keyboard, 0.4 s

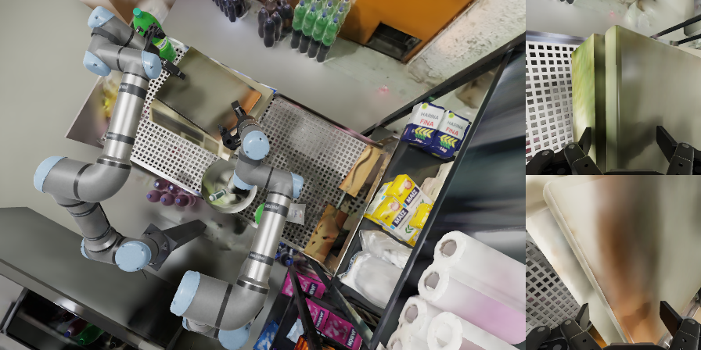R -86 1039 319, -21 81 55, -44 -58 68, 88. L -336 1043 482, 56 80 -22, 66 -59 -47, 82. Camera 1333, -1 100 8, 100 1 0

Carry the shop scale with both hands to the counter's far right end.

R> d3 L> d2 x1
